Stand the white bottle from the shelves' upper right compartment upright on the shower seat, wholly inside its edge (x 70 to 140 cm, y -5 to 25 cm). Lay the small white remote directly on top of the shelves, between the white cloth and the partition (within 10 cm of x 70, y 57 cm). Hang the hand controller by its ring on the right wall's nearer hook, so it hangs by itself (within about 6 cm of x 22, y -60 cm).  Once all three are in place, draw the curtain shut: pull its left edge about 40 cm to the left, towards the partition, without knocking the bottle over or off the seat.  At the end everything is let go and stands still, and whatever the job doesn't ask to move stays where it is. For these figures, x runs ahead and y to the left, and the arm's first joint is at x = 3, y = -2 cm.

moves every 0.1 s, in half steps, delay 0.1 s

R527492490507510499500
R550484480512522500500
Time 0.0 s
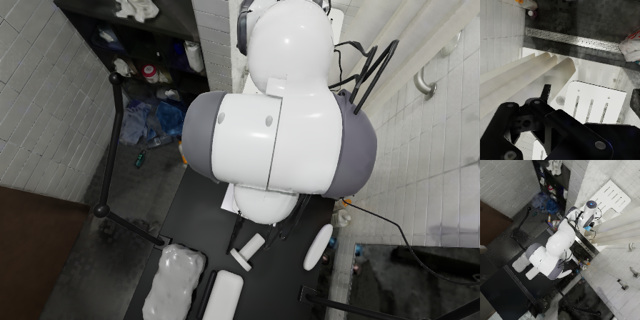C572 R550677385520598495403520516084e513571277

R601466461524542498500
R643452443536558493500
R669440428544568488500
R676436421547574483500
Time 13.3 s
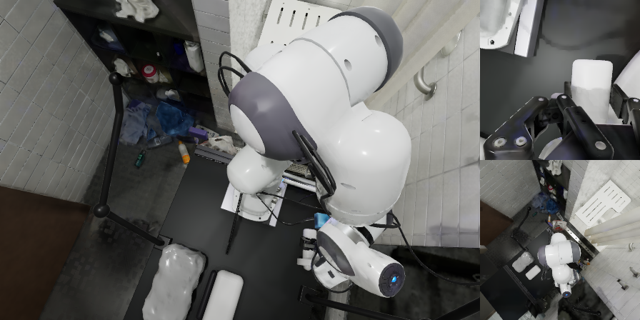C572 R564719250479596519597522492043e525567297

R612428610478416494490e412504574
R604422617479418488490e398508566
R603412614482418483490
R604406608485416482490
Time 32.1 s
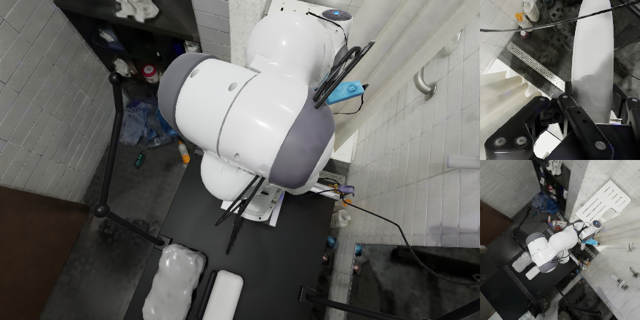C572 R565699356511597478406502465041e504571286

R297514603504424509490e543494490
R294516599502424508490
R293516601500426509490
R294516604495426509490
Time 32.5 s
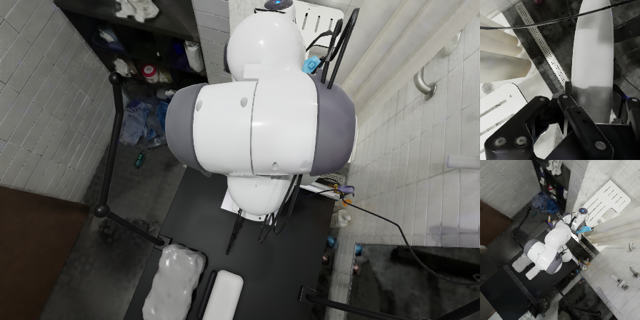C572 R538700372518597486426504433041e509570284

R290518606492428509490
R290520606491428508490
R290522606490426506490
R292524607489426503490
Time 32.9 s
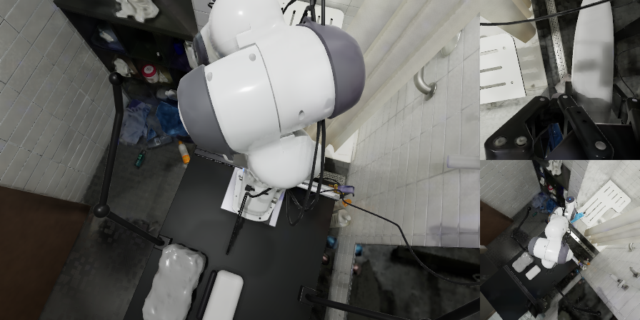C572 R507701389523597495459505409041e512568299

R290526606488426500490
R290526606488428498490
R289526603489430496490
R290526602488432493490
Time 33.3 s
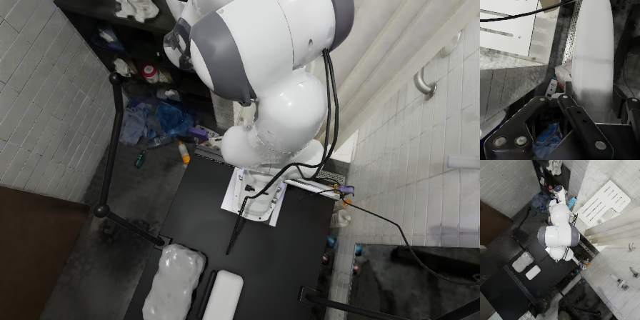C572 R483703404525597503493505400041e513570318

R293524601488434489490
R294524599490434485490
R299526602493434484490
R306528606494432483490
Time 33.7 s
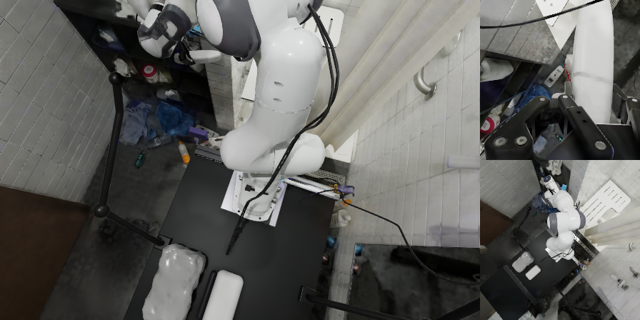C572 R454705420527595513527505404041e511579342

R330532622495432481490
R350536635497432480490
R384542660500430479490
R413548678502430480490
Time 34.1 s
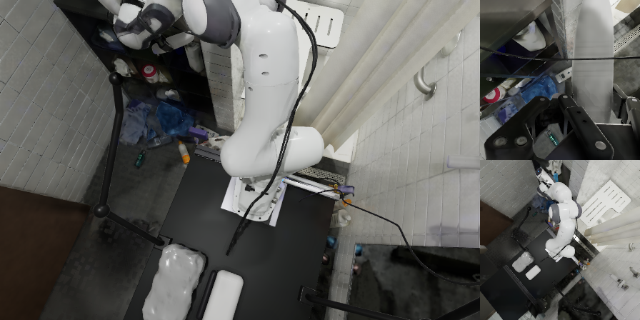C572 R429708442526593526561505421041e501597360

R454552690505428480490
R481556696506428481490
R495552683506430485490
R496548668509434489490
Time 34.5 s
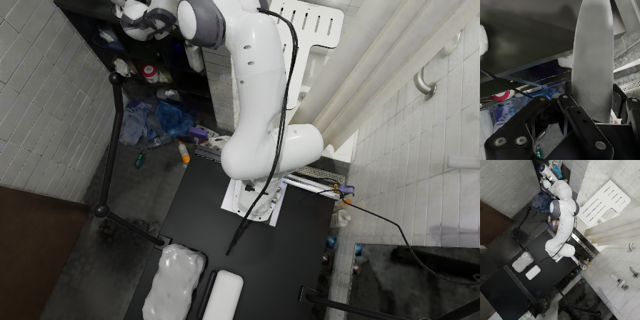C572 R428714468524589538582502443041e496612369

R488536622507448492490
R479524585504460493490
R469512542501474494490
R460502514500482496490
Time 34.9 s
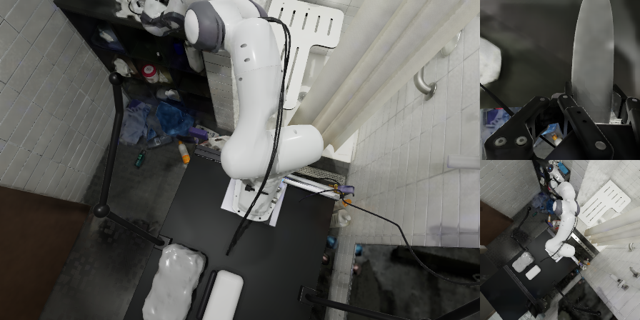C572 R433721489518587546593500464041e497624375

R458496497499488497490
R458496490499490497490
R460496486498490499490
R462498485498492499490
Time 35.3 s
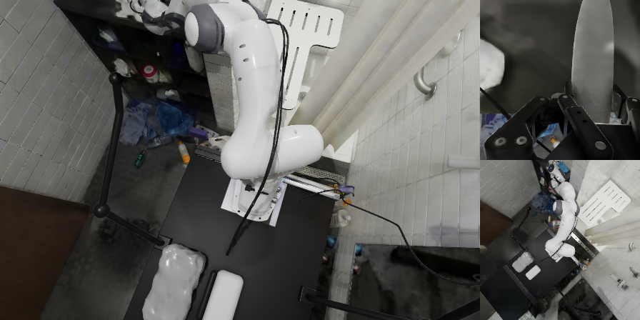C572 R433721490517586547594500466041e496626376

R468500487498494499490
R478502490
R491502495
R503502499
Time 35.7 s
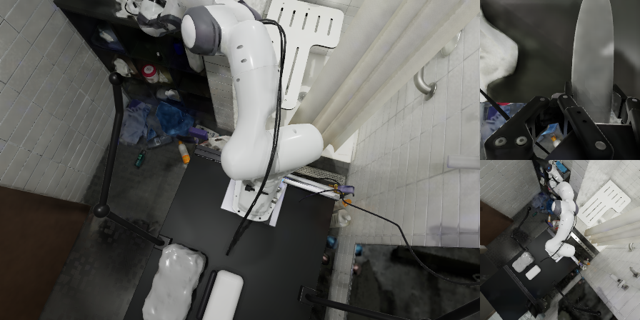C572 R427720489516586548595500469041e494627375

R509502500
R509500500
R505500498
R502498497
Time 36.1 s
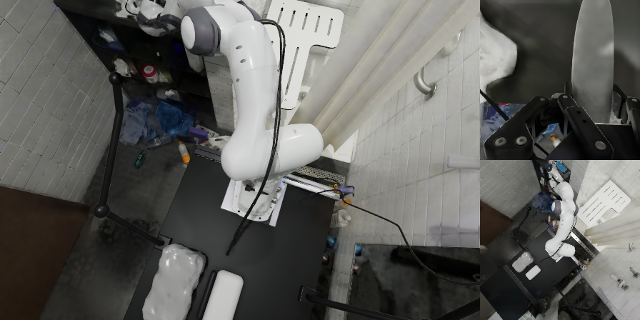C572 R428721489516587548595500469041e494627375

R500498496
R502498497
R502498497
R502498497
R502498497
R503506506
R505514516
R505526532
R504538546
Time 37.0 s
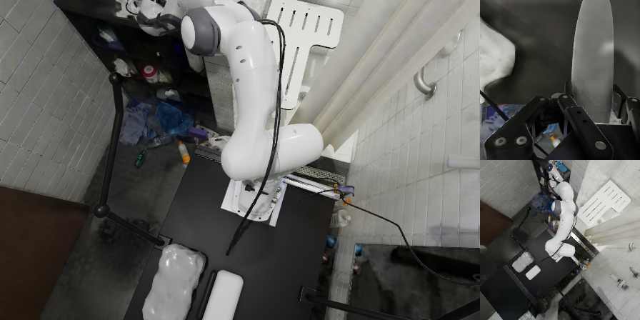C572 R429721490516587547595499469041e494629375

R504546550
R501548551
R499546543
R495544536
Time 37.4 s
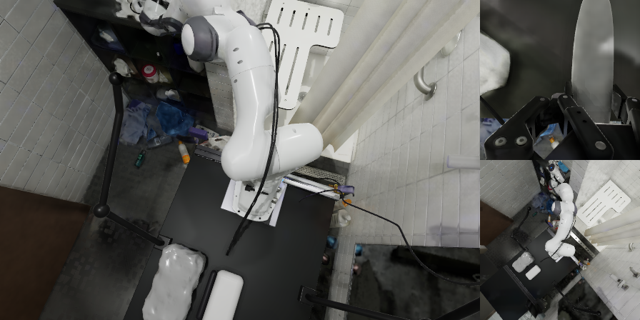C572 R430726495516587546595499469041e492636376

R495540525
R496538519
R497530514
R498522512
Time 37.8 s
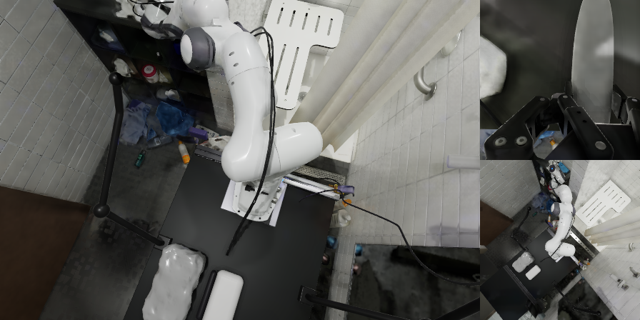C572 R430732497516587546595499469041e490645376

R499514511503500499531
R499508511503500499531
R500504509503500499531
R501504507503500499524
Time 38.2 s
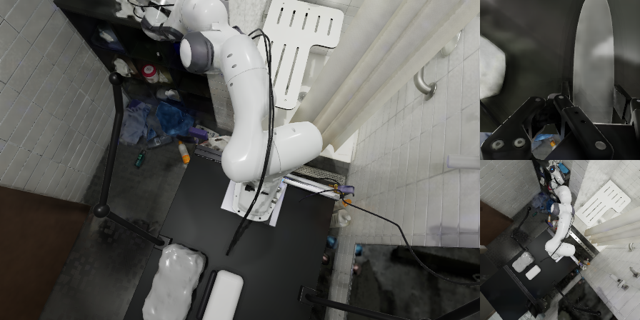C572 R429733498516587547595499469051e489647376

R502506505500500500516
R504508505500500500508
R502508504
R501506503
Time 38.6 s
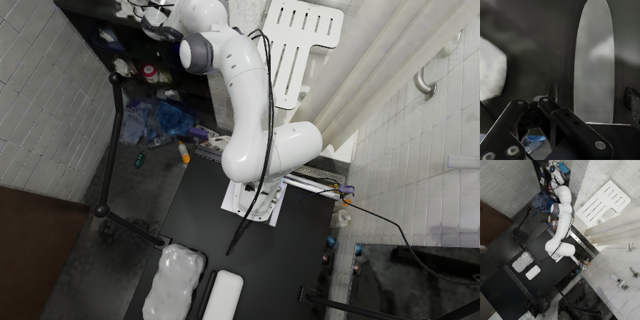C572 R430734498516587547595499469072e489648376

hold
hold
hold
hold
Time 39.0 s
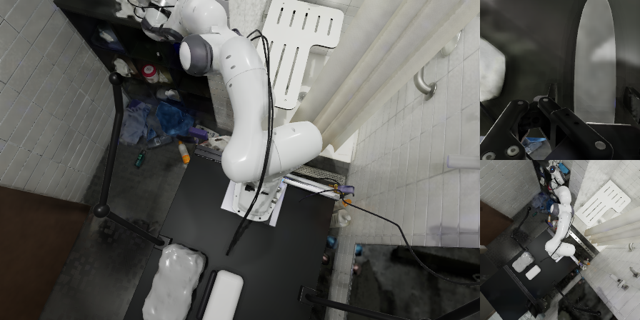C572 R429734499516587547595499469072e488649376

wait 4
R501492494
R500486488
R495468476
R490452465
R490442448504502498500
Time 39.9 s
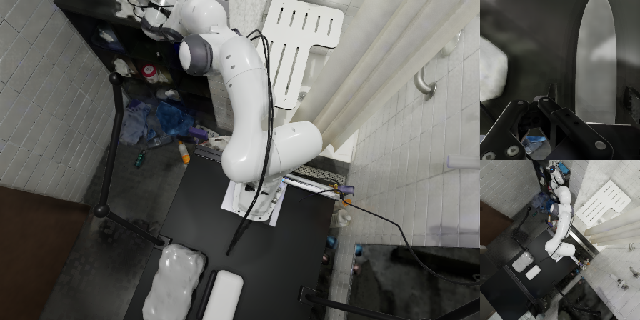C572 R429733498516587547595499469072e488648376

R494440437508502498500
R505456418520502493500
R512474406531500490500
R522500388540500486500
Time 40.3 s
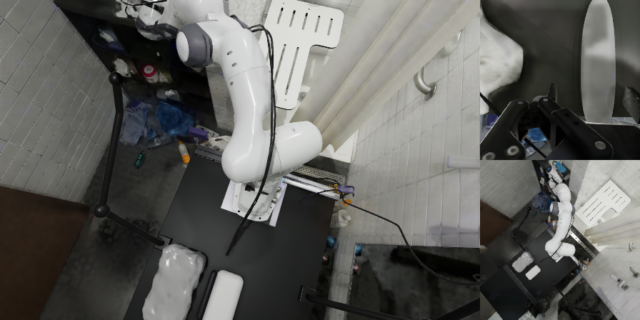C572 R424726493517584551595500468072e488637375

R525518374546498485500
R532540383548498484500
R533556397549498486500
R536574428551496487506
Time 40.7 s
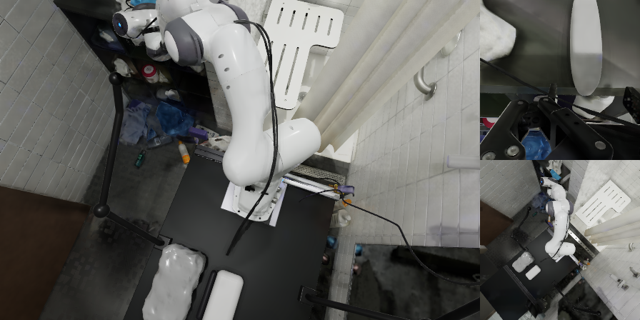C572 R425731480525568569595498468072e484626369

R538586457551498487506
R532592479551496487500
R523600497550496489500
R513594505546496492500
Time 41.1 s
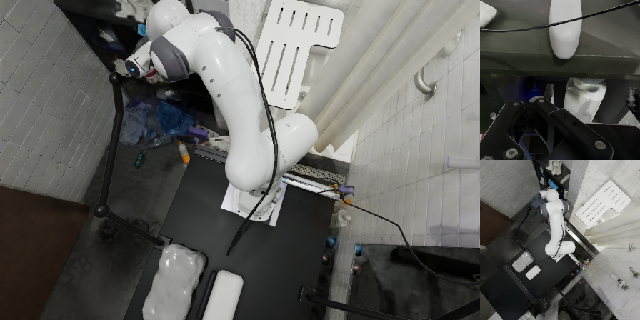C572 R431744473530546583595497467078e475630365

R502586513541494493500
R494564515531494497500
R489546515523494499500
R488524514515494502500
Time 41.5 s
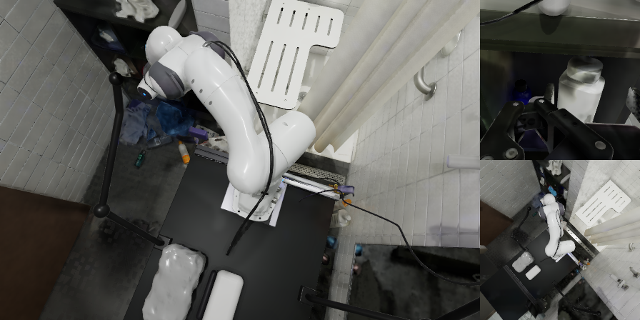C572 R434755473533529590594496467078e469645362

R487512511509494505500
R488504509506494506500
R491504504504494505500
R493506501504494505500
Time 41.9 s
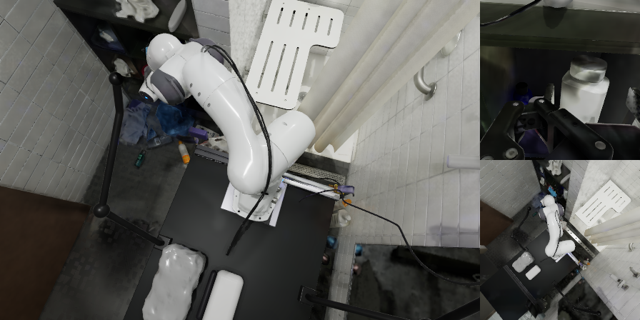C572 R434757475532525591594497467078e468650362

R494510499502494504500
R497510498
R498508496
R499504497
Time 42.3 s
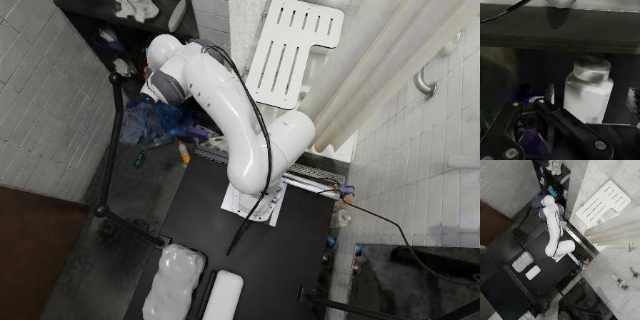C572 R433757475530523593595499470078e468650362

hold
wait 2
R506502506499506502500
R509504512499510502500
R518508524499516502494
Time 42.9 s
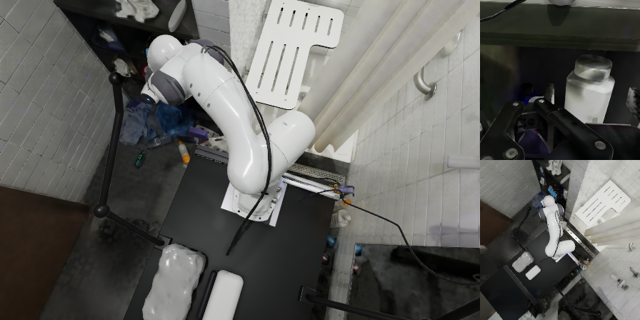C572 R432758475530523593595499470078e468651362

R525512533497522501494
R529516537497524498493
R528520539497524498500
R526520540497520498500
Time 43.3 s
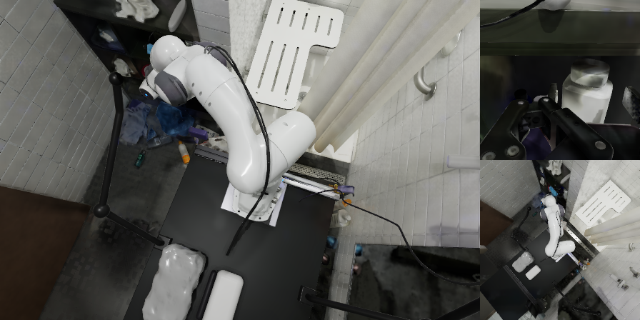C572 R435757479536524590593501463070e470655363

R525518542497516498500
R525516544497512498500
R526514547497510498500
R525514549497508498500
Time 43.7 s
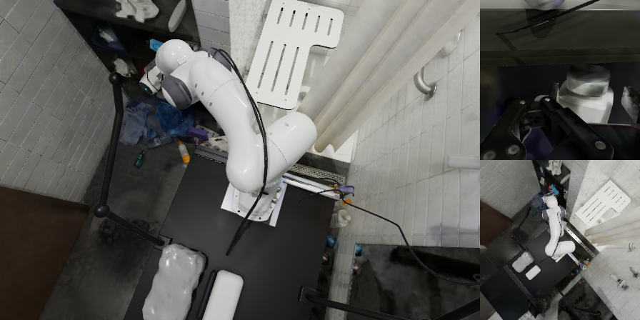C572 R439758485541524588591501458069e472662364

R523516548497506498500
R519518543496504500500
R513520537493502501500
R507518529493500501500
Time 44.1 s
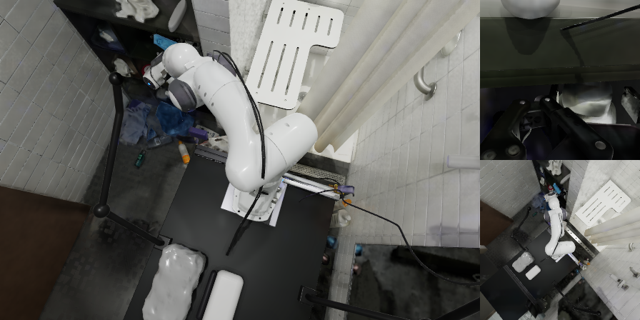C572 R443759492543522587590501456069e476669365

R502516522493500501500
R496514511495500502500
R493512505495500502500
R493512501493500501500
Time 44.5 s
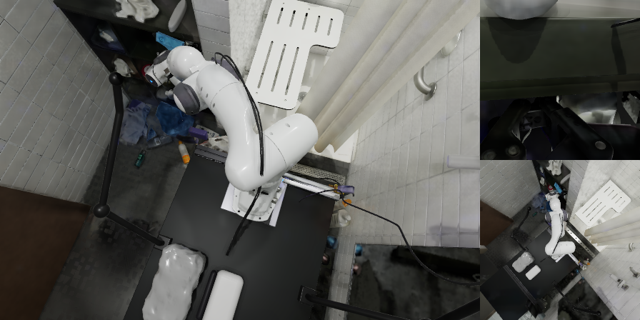C572 R445759495543522587590501456069e478674365

R493512501493500501500
R493510501493500501460
R496508500496500500460
R497506501496500500460
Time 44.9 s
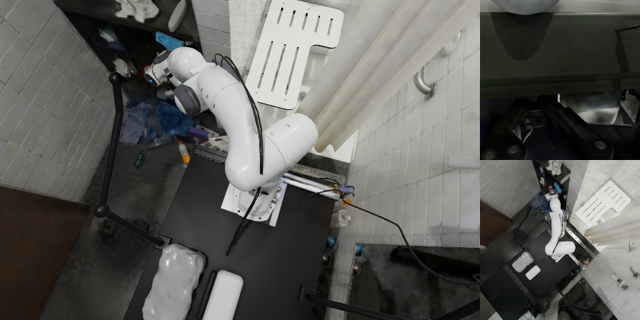C572 R444760495543524587589500455063e478675365

R498506499498500499460
R498506499498500499460
R499506497500500500460
R499506497
